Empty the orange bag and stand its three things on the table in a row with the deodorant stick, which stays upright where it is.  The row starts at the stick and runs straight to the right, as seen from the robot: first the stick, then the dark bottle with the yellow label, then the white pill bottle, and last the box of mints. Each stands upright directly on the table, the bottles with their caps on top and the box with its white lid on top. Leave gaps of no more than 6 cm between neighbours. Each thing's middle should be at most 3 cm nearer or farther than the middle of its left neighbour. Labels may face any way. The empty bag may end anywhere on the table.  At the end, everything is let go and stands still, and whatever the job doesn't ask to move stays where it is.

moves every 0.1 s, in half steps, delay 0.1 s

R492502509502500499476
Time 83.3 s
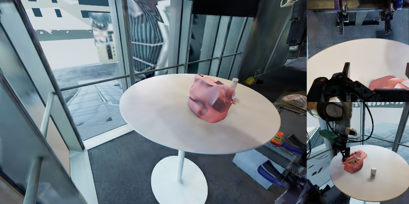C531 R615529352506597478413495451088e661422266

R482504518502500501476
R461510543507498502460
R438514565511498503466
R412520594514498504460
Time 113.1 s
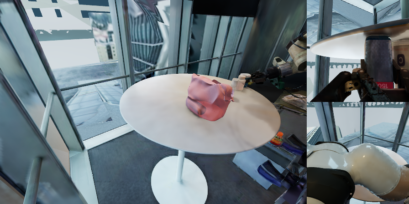C531 R656585458415544531466500406041e676488345

R500500500
hold
hold
R500500500500500500515
R500498500500500500515
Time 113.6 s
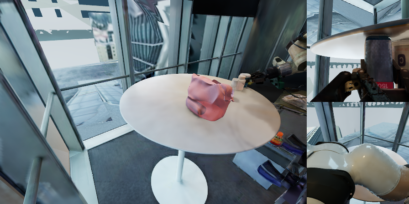C531 R656585458415544531466500406041e676488345

R504486499500500500515
R508474498500500500508
R513446494
R518422490
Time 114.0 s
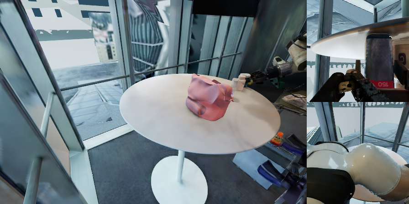C531 R657584458416543531466501406057e677486344

R519396481
R518378471493500498500
R493376456487502491500
R470380442482504482500
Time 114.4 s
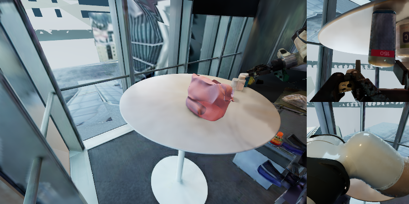C531 R660571460417545533465502406057e676479342

R426396422471510467500
R393414410463518453500
R361432388456524445486
R347444369453530441486
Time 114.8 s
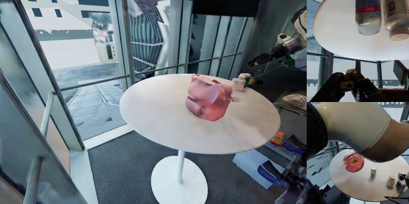C531 R648555454429564529459496409053e664458333

R353460348452538446479
R366474336453544450489
R382490327453550456480
R400498332456552459489
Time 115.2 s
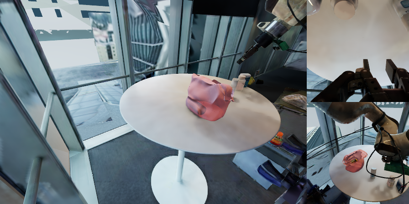C531 R624550439453585522444490418032e647442320

R441502370468542472490
R443502377471542473489
R474502410478532482490
R454502397471538475493
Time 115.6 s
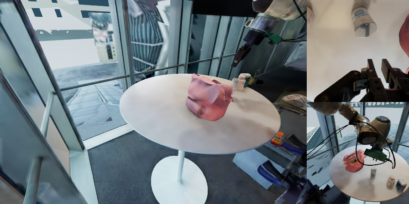C531 R607550420473596513426489434011e639434307

R429502377466544471490
R403500354457552463490
R392506351457550463491
R399512362458550465500
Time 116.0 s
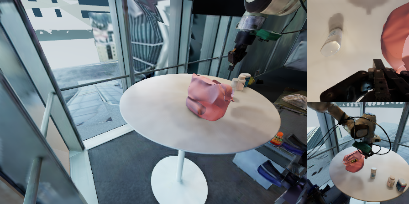C531 R594551405488599503414491450001e635433302

R428532396466542471500
R450554425472534477500
R473586458481524485500
R484610476486516494500
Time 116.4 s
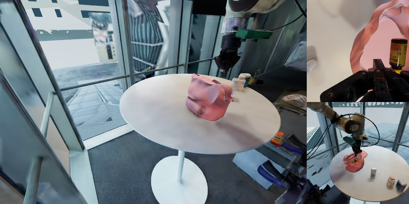C531 R578556388499599488405496468001e627435301

R485618486490512501514
R481620493494510506514
R473606494493506511531
R466590492491504511522
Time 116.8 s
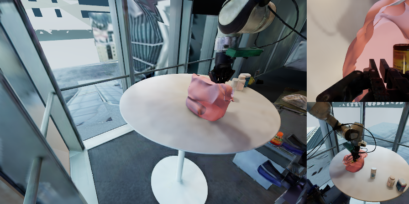C531 R575572386499599486404495472015e621441306

R455562489488504514540
R443538490486502515533
R433522493484502515538
R429512493482502516528
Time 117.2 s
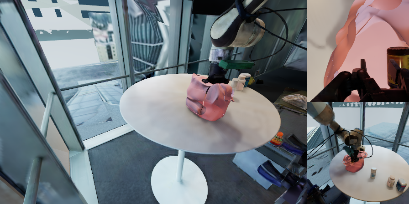C531 R568580384494598482404489474046e617445309

R436510488479502515518
R444508488479502513509
R461508489482502510500
R472508492484500509500
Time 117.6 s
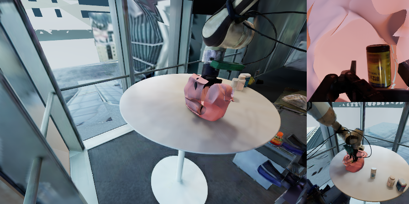C531 R558580382488597477405482476070e615449312

R485508492487500506500
R494506494489500505500
R500504492490500503500
R501504491490500503500
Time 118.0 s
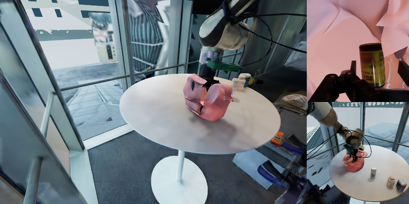C531 R556581383486596475405480477070e615451313

R501502491490500503500
R501502491490500503500
R503504495492500502500
R503504497
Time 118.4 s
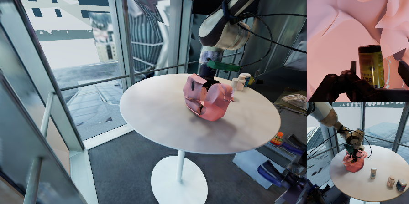C531 R555581382485595473405479477070e615451314

hold
hold
hold
hold
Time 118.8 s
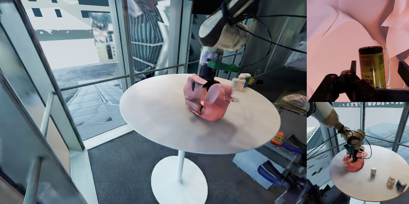C531 R556582381484594471405477478070e615452315

hold
R501502502500498500500
R499506502
R495518506502494499500
R494528508502490499500
R491540511502486499500
R486548515499484498500
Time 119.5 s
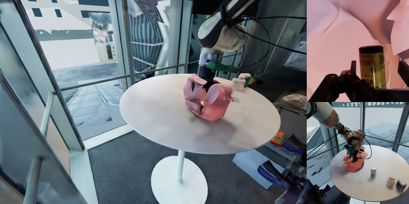C531 R555584382485594471406477474070e613454316

R484548517493484496500
R484546517486484494500
R487538521479484492500
R493530525471484488500
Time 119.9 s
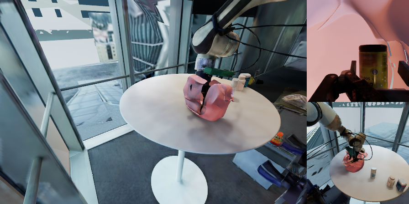C531 R553589382488593465408476469070e611461319

R496524526473486487500
R496522528475490487500
R496520526481494487500
R497516524488496487500
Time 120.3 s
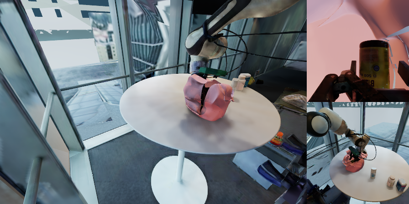C531 R553591383494586450409474466070e609473326

R496514522495498489500
R498508520499500490500
R499504517501502491500
R502502514503504491500
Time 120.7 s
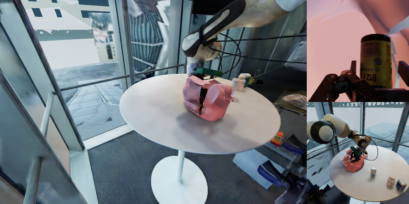C531 R552593384497584445410474465070e609482330

R504502511503504491460
R504502507502504493460
R503502503501502496460
R502502501501502498460
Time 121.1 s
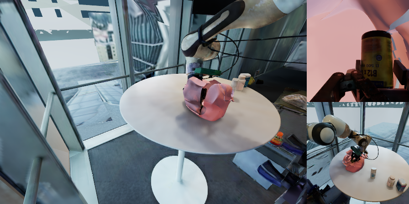C531 R552593385499584446409477466052e609483331

R502502499500502500460
R502502499500500500460
R502502499500500500460
hold
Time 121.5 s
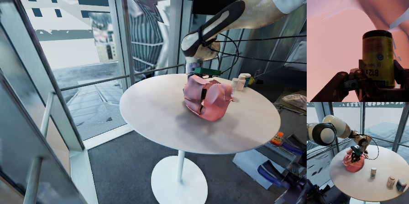C531 R552593386499584446409477467048e610482330

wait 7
R506496500504502501490
R513490500509504501490
R529478499518510505490
R546466499530516508490
R565448495541520510490
R583432485547522511490
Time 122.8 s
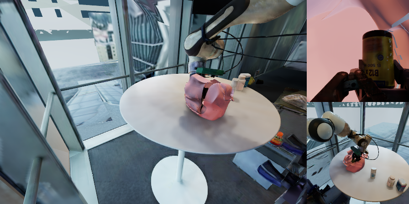C531 R555592390494590457407479470047e612472327

R592408474548520513490
R596388464546516515490
R589366462542508514490
R583352464540500513490
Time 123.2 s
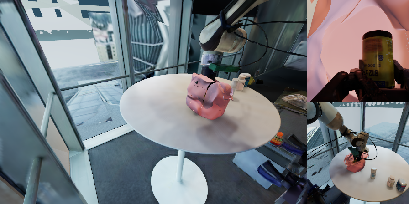C531 R566582392488597481405483474047e618452316

R576342468535492510490
R571336472530484508490
R574346483528476510490
R580358496529468512490
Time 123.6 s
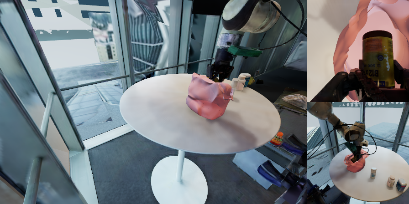C531 R574563392486599494406485468048e627437305

R602388519535456519490
R620414536538448522490
R632446547539446526490
R630468550540448528490
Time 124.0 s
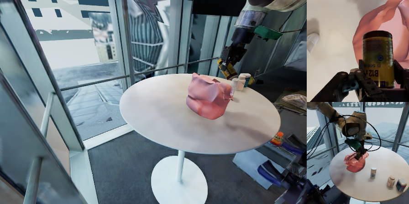C531 R588547398480598506416486447047e640429296

R620480551540450529490
R611486554540450529490
R605488556542452529490
R604488560544456528490
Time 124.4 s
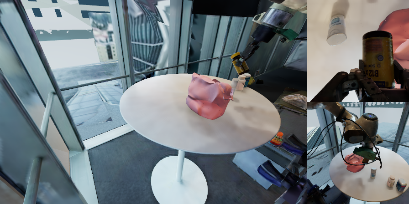C531 R608545409461591517437487423047e647428296

R607504561544464528490
R604520560545468530490
R600552559545484538490
R595580559547500544490
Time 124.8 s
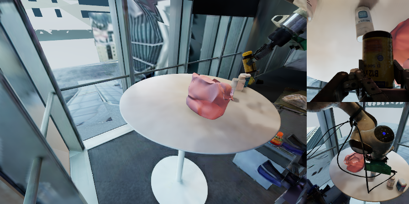C531 R622546415446580526450494414047e651429301

R579608553543516543490
R565626547539526538490
R533626546532530530490
R511620549525530521490
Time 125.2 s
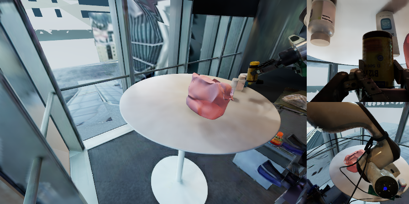C531 R635562420433560544444498417047e653437314

R492596549518524511490
R483574547514520504490
R486546542511514501490
R494526533510512499490
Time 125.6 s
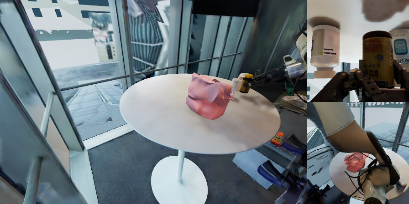C531 R632580425434551555435497424047e652447326

R504508526510510497490
R512498519509508495490
R515494514507506496490
R514492510507506496490
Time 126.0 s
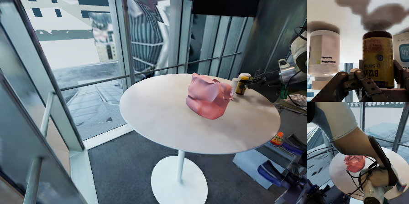C531 R631582427435550557433497426047e651450329

R513494509506506494490
R515494508506506494490
R512496505505504494490
R511498501
